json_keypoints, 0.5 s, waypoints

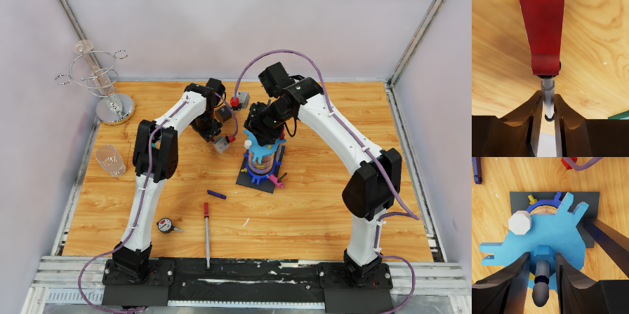R 346 -44 197, 14 49 -86, 96 -27 1, 26. L 495 174 28, 12 11 -99, -72 70 -1, 10. Camera -163 7 962, 50 3 -86, 2 -100 -2
{"right": {"points": [328.4, -102.9, 299.9, 323.6, -37.7, 196.7, 367.8, -50.3, 196.9]}, "left": {"points": [480.7, 160.7, 146.9, 484.3, 184.2, 28.3, 505.6, 163.6, 28.6]}}

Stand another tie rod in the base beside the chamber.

{"right": {"points": [329.7, -101.9, 296.5, 336.3, -41.2, 192.7, 355.6, -46.6, 192.7]}, "left": {"points": [479.8, 200.4, 222.6, 501.6, 151.9, 114.6, 519.1, 146.4, 122.4]}}
